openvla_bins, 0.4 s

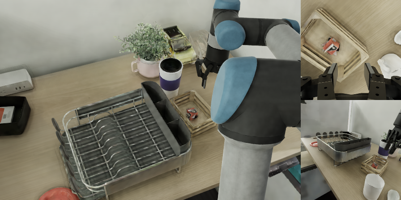R 213 -54 1147, -5 80 59, 95 22 -22, 38. Camera 972, 0 -68 -73

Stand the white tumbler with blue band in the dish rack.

81 88 144 150 132 134 116
